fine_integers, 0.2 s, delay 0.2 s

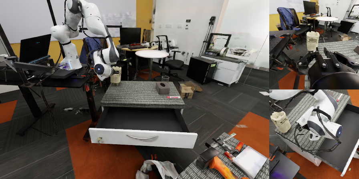R 448 -66 220, -5 92 -39, 100 4 -5, 30. Camera 817 -1062 598, -15 87 -47, 99 17 0
44819,-6602,22031,-14770,-14871,-9274,2996

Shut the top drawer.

45250,-12435,20373,-15851,-16561,-8542,3019
